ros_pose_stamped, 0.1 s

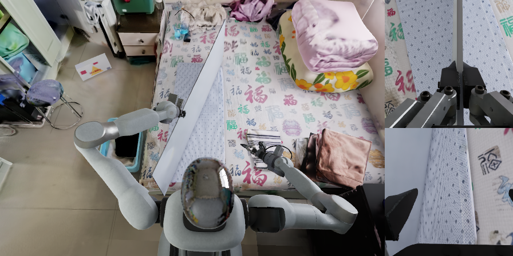R 475 -282 333, 61 56 -56, -9 -65 -75, 98. L 596 117 542, 51 -21 -83, -30 -95 6, 6. Camera -112 26 1620, 49 3 -87, 3 -100 -1
right_pose: {position: {x: 0.4752, y: -0.2817, z: 0.3329}, orientation: {x: -0.867, y: 0.173, z: -0.275, w: 0.378}}
right_gripper: {position: 0.0984}
left_pose: {position: {x: 0.5960, y: 0.1173, z: 0.5421}, orientation: {x: 0.948, y: -0.135, z: 0.279, w: 0.072}}
left_gripper: {position: 0.0056}

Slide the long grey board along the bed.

right_pose: {position: {x: 0.4751, y: -0.2814, z: 0.3329}, orientation: {x: -0.867, y: 0.172, z: -0.274, w: 0.378}}
right_gripper: {position: 0.0978}
left_pose: {position: {x: 0.5824, y: 0.1318, z: 0.5554}, orientation: {x: 0.942, y: -0.151, z: 0.290, w: 0.081}}
left_gripper: {position: 0.0000}
